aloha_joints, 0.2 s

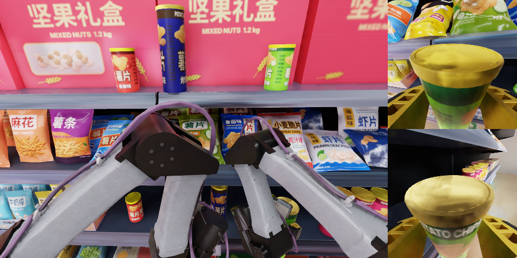R joints 31 165 43 75 76 46, 317 -275 -141, 64 -75 -18, -76 -65 1, 69. L joints -65 145 41 70 -75 -28, 283 49 -56, 97 21 -15, 20 -98 -10, 69. Camera -132 -6 385, 91 5 -40, 4 -100 -2
[-1.133, 2.539, 0.708, 1.226, -1.305, -0.494, 0.74, 0.542, 2.879, 0.751, 1.309, 1.330, 0.800, 0.74]

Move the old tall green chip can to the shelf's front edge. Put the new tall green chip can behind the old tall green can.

[-1.092, 2.736, 0.838, 1.380, -1.349, -0.474, 0.63, 0.542, 2.879, 0.751, 1.309, 1.330, 0.800, 0.63]
